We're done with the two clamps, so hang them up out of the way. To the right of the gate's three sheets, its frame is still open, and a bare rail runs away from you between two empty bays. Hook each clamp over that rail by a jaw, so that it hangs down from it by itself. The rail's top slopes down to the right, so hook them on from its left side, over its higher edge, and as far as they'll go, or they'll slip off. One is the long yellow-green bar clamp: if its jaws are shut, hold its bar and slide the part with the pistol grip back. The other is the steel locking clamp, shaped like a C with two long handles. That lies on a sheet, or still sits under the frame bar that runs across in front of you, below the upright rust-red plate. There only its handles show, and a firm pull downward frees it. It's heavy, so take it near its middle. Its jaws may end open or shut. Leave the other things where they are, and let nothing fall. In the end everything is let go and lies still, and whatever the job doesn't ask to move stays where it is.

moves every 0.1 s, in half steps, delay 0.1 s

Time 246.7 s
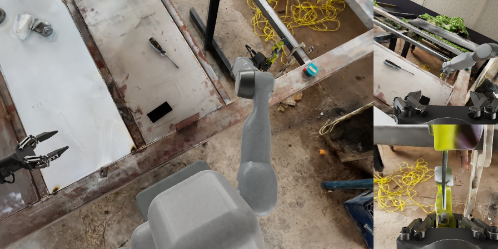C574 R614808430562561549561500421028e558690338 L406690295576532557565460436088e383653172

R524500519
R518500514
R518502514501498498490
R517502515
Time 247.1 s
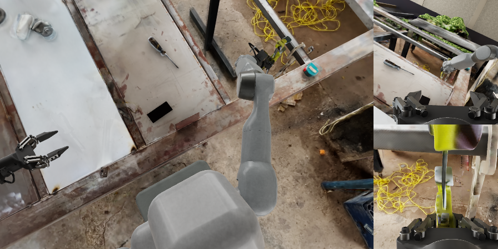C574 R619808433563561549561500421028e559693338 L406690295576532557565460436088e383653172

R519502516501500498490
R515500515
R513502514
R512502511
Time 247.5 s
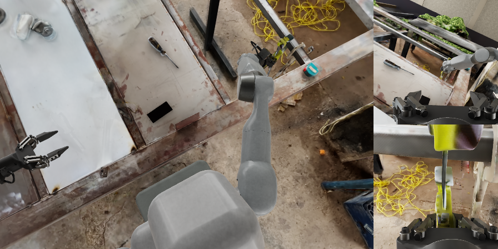C574 R622808436563560549562500421028e560697337 L406690295576532557565460436088e383653172

R515502510
R511502508
R511502508
R509502509
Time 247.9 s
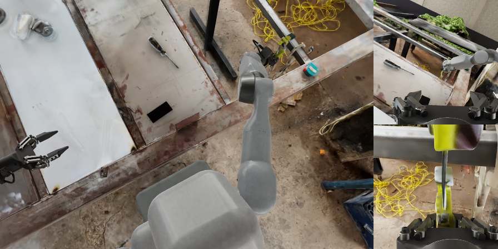C574 R624808438563560549562500421028e561700337 L406690295576532557565460436088e383653172

R510500507
R508500506
R506502505
R506502505
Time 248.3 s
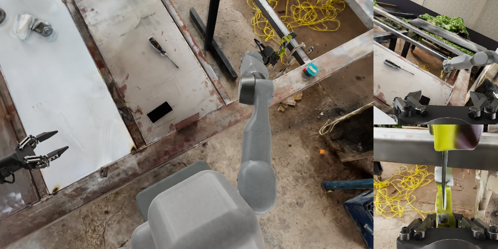C574 R626808440563560549562500421028e561702337 L406690295576532557565460436088e383653172

R506502505
R508500506
R508502506
R508502506
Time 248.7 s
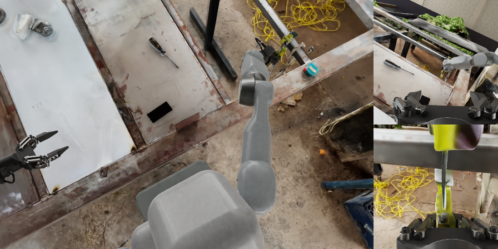C574 R628809441563560549562500421028e562704337 L406690295576532557565460436088e383653172

R506502505
R506500505
R506500505
R509498505
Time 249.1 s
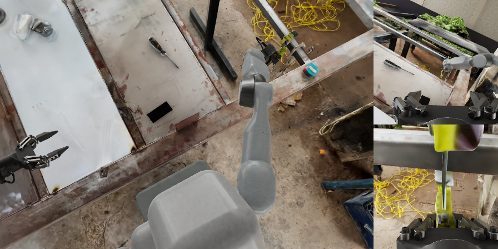C574 R628809442563560549562500421028e562706336 L406690295576532557565460436088e383653172

R507498504
R506498501
R504498500
R504498500
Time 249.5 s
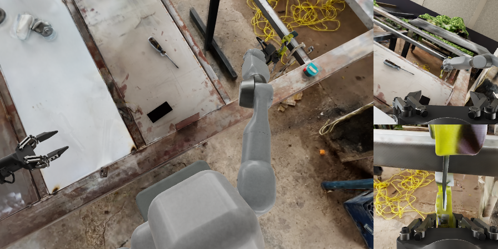C574 R629809442563560549562500421028e563707336 L406690295576532557565460436088e383653172

R504498500
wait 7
R498504499
R498508499
R498514499
